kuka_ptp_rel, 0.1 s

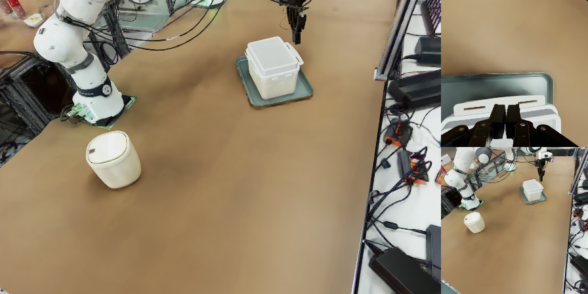R joints 19 49 26 -62 -30 107 12, 662 404 174, 11 -11 -99, 55 -82 15, 1. Camera 879 -584 743, -35 56 -75, 90 41 -12

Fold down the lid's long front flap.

PTP_REL {A1 0.17, A2 0.49, A3 0.05, A4 0.46, A5 -0.19, A6 -0.13, A7 -0.28}
